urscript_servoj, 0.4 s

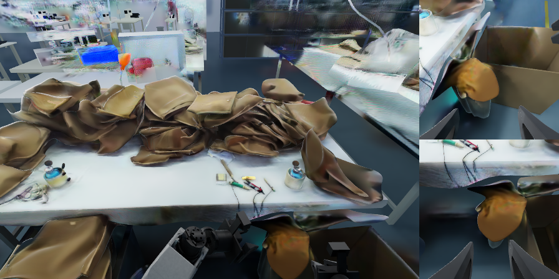R joints 28 -9 -4 127 -11 -44 -3, 436 -266 192, 81 0 -59, 1 -100 1, 35. L joints 7 21 -31 -104 3 30 42, 503 -68 211, 30 -83 -47, -94 -34 0, 57. Torso joints -249. Base. Camera 153 59 840, 82 -1 -58, -1 -100 0
servoj([0.4956, -0.1520, -0.0627, 2.2134, -0.1838, -0.7761, -0.0471]) # right
rq_move(156) # right
servoj([0.1249, 0.3699, -0.5484, -1.8202, 0.0544, 0.5311, 0.7294]) # left
rq_move(93) # left
set_torso([-0.249])
set_base([0.000, 0.000, 0.0000])

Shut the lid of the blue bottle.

rq_move(153) # right
set_base([0.019, -0.006, 0.0000])
